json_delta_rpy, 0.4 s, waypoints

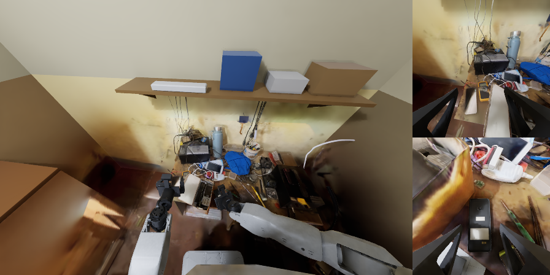R 439 -45 38, 56 23 -79, 39 -92 1, 72. L 454 235 290, 94 -2 -34, -2 -100 0, 89. Base. Camera 156 58 895, 72 0 -70, 0 -100 0

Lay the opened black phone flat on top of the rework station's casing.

{"right": {"position": {"x": 6.0, "y": -4.4, "z": -8.4}, "rotation": {"roll": 0.0, "pitch": -0.2, "yaw": -0.2}, "grip": 0.82}, "left": {"position": {"x": 0.0, "y": 0.0, "z": -0.1}}, "base": {"forward": 0.0, "left": -0.1, "turn_left": 0.0}}
